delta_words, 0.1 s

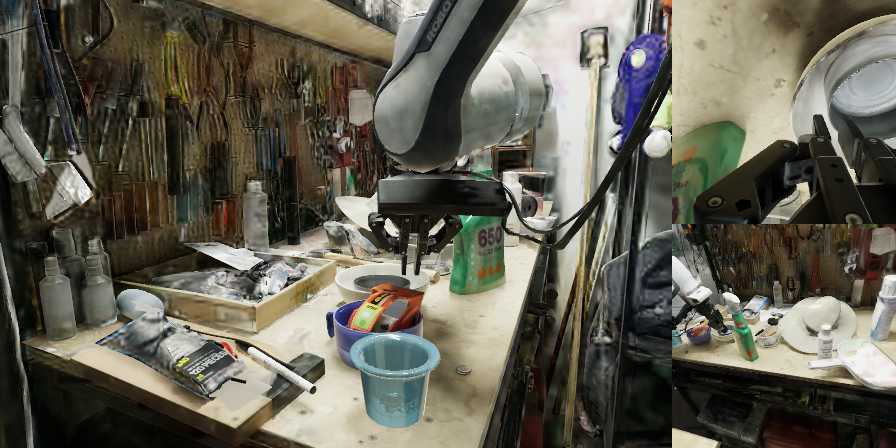R 105 189 634, -2 94 35, -100 -4 5, 16. Camera 257, -1 19 98, 100 3 0

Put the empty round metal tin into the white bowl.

R left 3 up 49 near 5 tipaway 0 open 1
